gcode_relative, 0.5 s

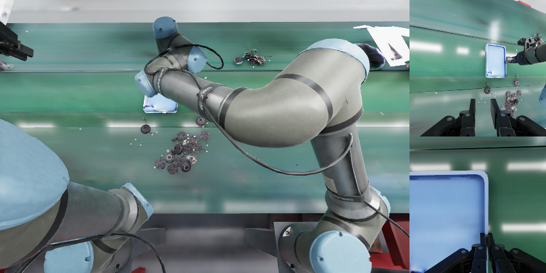R 622 126 37, 0 0 -100, 0 -100 0, 6. L 480 470 381, 24 -39 -89, 0 -91 41, 26. Camera 76 1 759, 40 0 -91, 0 -100 0

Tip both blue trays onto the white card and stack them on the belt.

T1 G91 G1 X-11.9 Y7.6 Z40.2 A-0.1 B0.1 C2.1 S32.2
T2 G91 G1 X0.0 Y0.0 Z0.0 A0.0 B0.0 C0.0 S25.8
